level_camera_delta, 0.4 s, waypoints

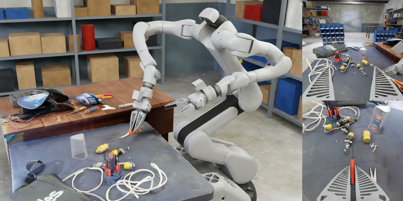R -94 789 1701, -30 82 -49, -85 0 52, 10. L 101 632 1568, -90 33 -30, -32 -1 95, 119. Camera 864, 0 34 94, 100 0 0

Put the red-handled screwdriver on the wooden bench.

R405480631501526499496
